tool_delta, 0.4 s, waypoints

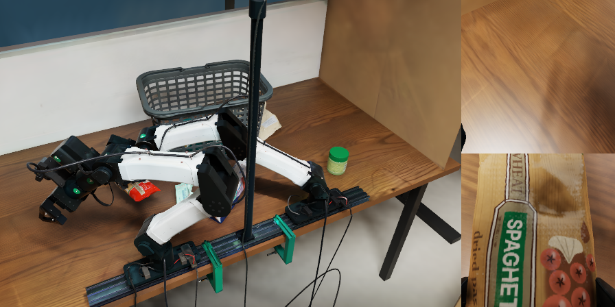R -330 876 996, -39 79 48, 74 -3 67, 74. L -441 732 741, -74 65 18, 24 0 97, 109. Camera 949, 0 61 79, 100 0 0

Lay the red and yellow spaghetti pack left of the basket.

R491532517489509517460 L499500500500499500501
